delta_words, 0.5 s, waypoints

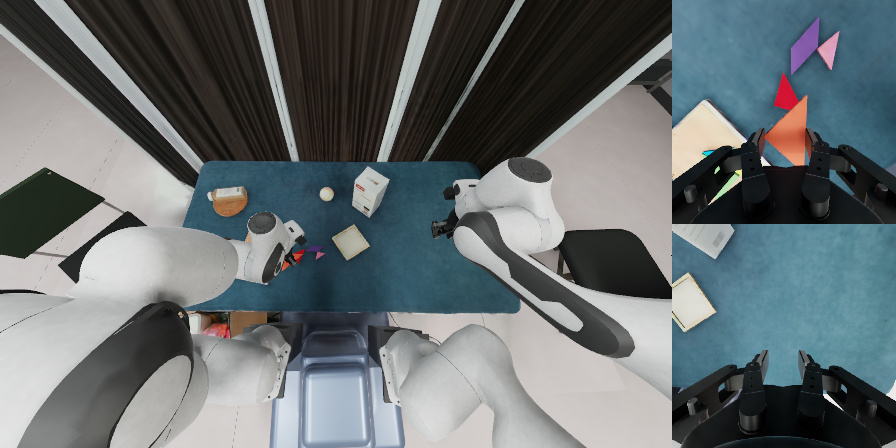R 346 634 243, 0 100 0, 100 0 3, 36. L -184 815 217, 0 100 0, 67 0 -74, 46. Camera 879, 0 92 40, 100 0 0

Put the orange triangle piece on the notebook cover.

R right 0 open 1 L left 131 down 3 away 38 ccw 4 tipright 1 close 40
